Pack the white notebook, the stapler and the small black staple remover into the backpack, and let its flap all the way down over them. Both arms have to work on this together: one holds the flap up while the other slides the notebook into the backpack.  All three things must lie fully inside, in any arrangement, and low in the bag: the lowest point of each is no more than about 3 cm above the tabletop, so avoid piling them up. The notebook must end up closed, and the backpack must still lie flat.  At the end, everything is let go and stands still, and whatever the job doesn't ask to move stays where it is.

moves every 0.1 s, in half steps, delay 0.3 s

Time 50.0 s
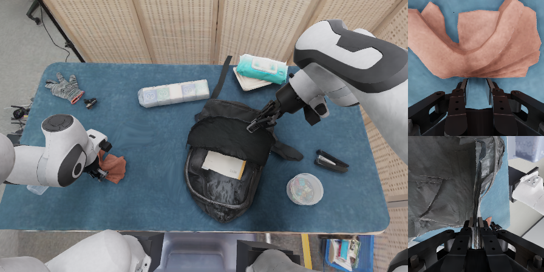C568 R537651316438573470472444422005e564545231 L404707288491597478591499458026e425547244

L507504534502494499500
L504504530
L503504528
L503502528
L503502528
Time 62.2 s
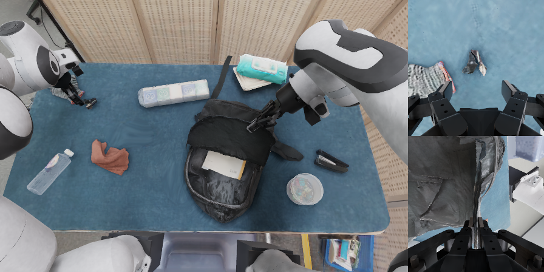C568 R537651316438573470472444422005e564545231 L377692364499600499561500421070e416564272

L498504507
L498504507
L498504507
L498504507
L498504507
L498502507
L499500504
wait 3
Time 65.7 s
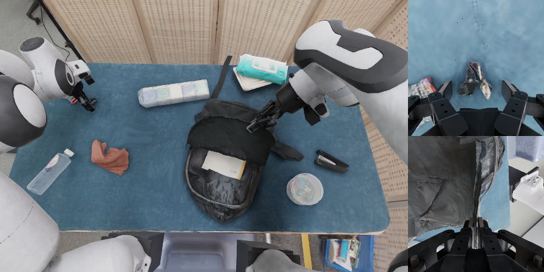C568 R537651316438573470472444422005e564545231 L380707366501600499561499421070e414573279

L497502497
L495500497
hold
hold
hold
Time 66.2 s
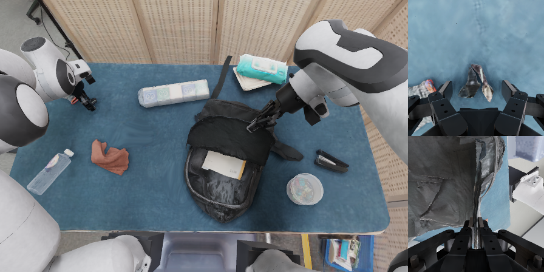C568 R537651316438573470472444422005e564545231 L380708367500600499562499422070e414573280

hold
hold
L502500499500500500460
L502500499500500500460
L502500499500500500460
L502500499500500500460
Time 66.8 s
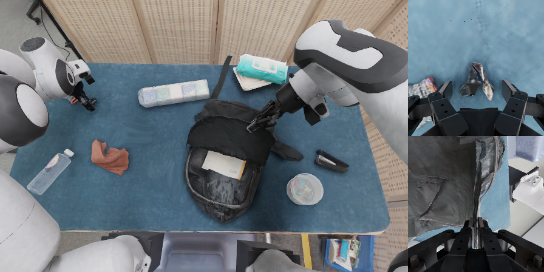C568 R537651316438573470472444422005e564545231 L379708366500600499563500422069e414573280

L500500500500500500461
L499500498500500500464
L499500498500500500464
L499500498500500500464
hold
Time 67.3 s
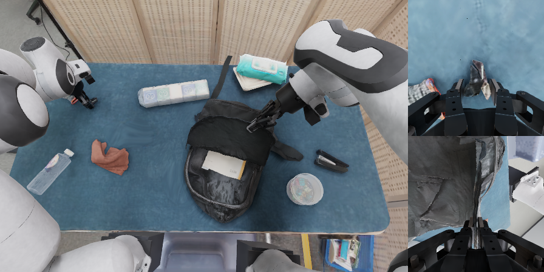C568 R537651316438573470472444422005e564545231 L380708367500600499562500422036e414573280

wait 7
L502460499500514500490
L502422499500530500490
L513396489500544500490
L526380477497550499490
L547400452496552499490
L565428430496554499490
L559458425494544502490
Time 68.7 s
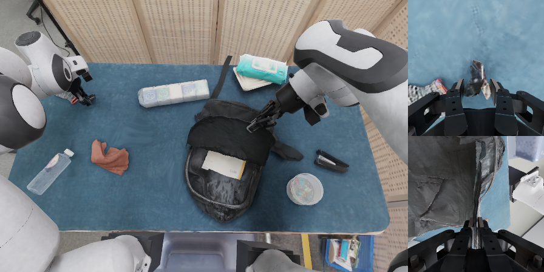C568 R537651316438573470472444422005e564545231 L380701368500600501553501415036e415570277

L563476418494544502490
L564482420497544503490
L560484427499544503490
L563482424499544504490
L565478423499546504490
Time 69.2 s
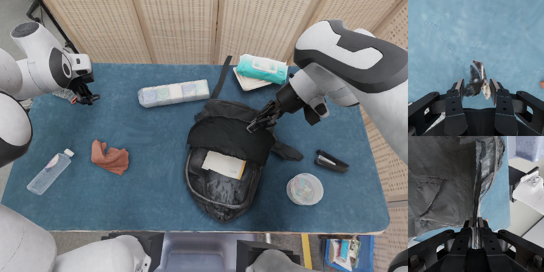C568 R537651316438573470472444422005e564545231 L391690361501600500529499404036e419560268

L560476427501544504490
L564476426502546506490
L565476423502546506490
L560478427502544506490
L562476427500544506490
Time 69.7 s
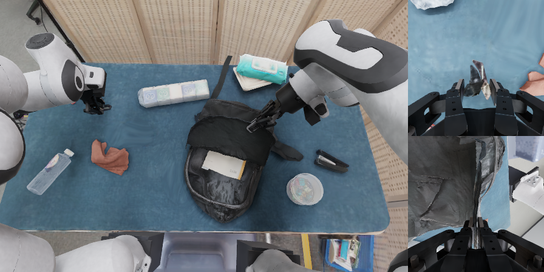C568 R537651316438573470472444422005e564545231 L404690351502600499506499400036e424555261

L564476426500546506490
L559478432502544506490
L565478430502546506490
L569478428502546506490
L564480432501544504490
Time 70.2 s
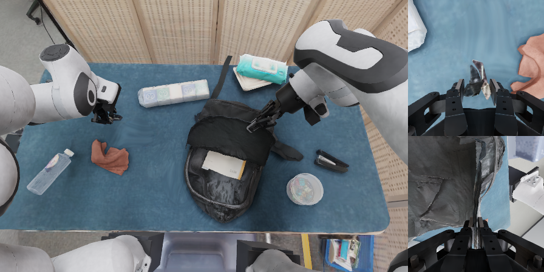C568 R537651316438573470472444422005e564545231 L417688341502600499482499402036e429550253

L568478431503544503490
L569478430503544501490
L564478432503540501490
L568478431503542503490
L569478430503544503490
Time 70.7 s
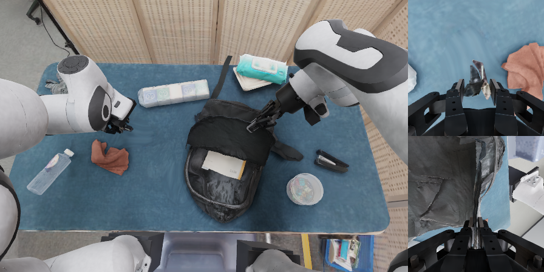C568 R537651316438573470472444422005e564545231 L430687331501600499458499409036e434546245

L564480434503542503490
L566480432503542503490
L568480431503544501490
L561482435503542501490
L564482434503542503490
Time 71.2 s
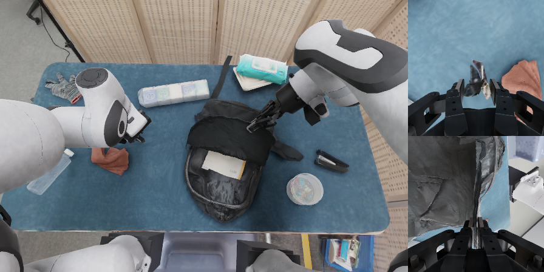C568 R537651316438573470472444422005e564545231 L443685320501600499437499422036e440544235

L566482432503542503490
L561484435503540503490
L566486438503540503490
L569488441506540504490
L568490445506538504490
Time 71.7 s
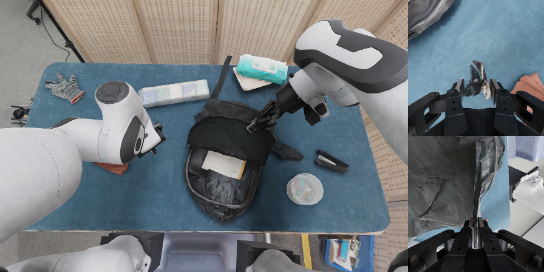C568 R537651316438573470472444422005e564545231 L457684311501600499421500439036e443543226

L572496451506536506490
L575500454508534506490
L576502457509532508490
L580506461509530508490
L582510466510526509490
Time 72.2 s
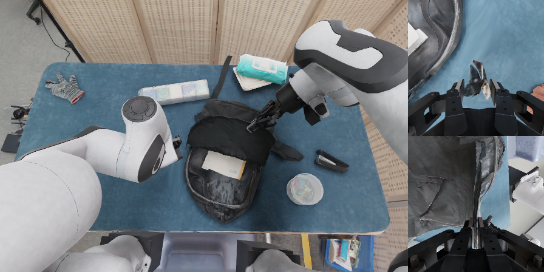C568 R537651316438573470472444422005e564545231 L471683302499600501410500457036e445543219

L585514469511524509490
L561514480509518508490
L566520482507518508490
L571522487505520509490
L586524486507522508490
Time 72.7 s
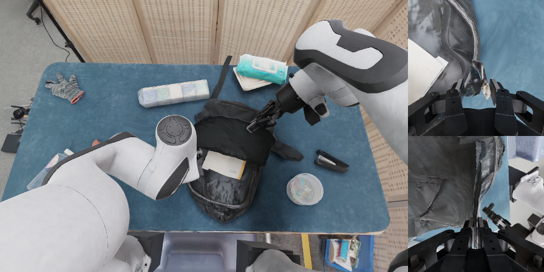C568 R537651316438573470472444422005e564545231 L487684296497600507404499473036e448543218

L573520492504518507490
L577526495504518505490
L574530500504518505490
L564530502504516505490
L546540510499512503490
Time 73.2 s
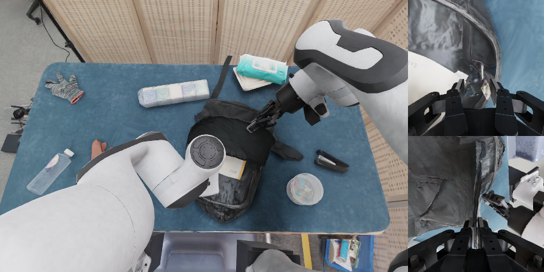C568 R537651316438573470472444422005e564545231 L500687291493599513401495484036e451543222

L525546519496510501490
L509538520496506501490
L501540523496506499490
L501536523498506501490
L501534523498506501490
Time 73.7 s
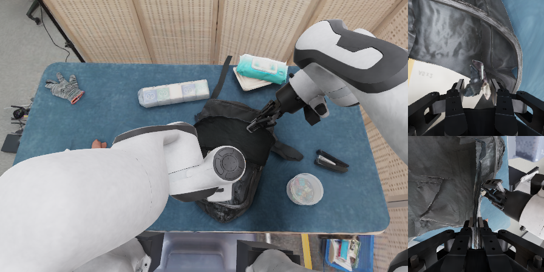C568 R537651316438573470472444422005e564545231 L508692291491598517401493492036e452545235

L504526518
L506522517
L506520517503506501490
L506520517503506501490
L507520515503506501490
